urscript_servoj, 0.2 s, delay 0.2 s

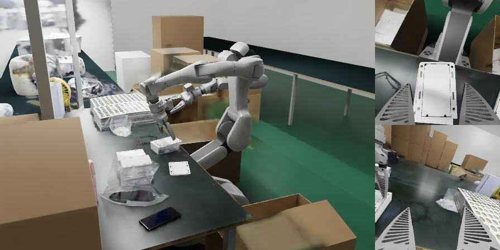R joints -156 7 6 -168 -20 -23 16, 361 -271 185, 93 -3 -36, 9 -94 32, 119. L joints -12 10 121 -59 -32 -35 -77, 441 -13 90, -32 -10 -94, -29 96 0, 119. Camera 955 1751 825, -32 -88 -34, -94 34 0
servoj([-2.7215, 0.1186, 0.1027, -2.9293, -0.3575, -0.4081, 0.2753]) # right
rq_move(2) # right
servoj([-0.2158, 0.1815, 2.1061, -1.0336, -0.5563, -0.6052, -1.3508]) # left
rq_move(2) # left

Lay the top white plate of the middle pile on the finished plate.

servoj([-0.1788, 0.1280, 2.1708, -0.9629, -0.5621, -0.6438, -1.3011]) # left
rq_move(1) # left
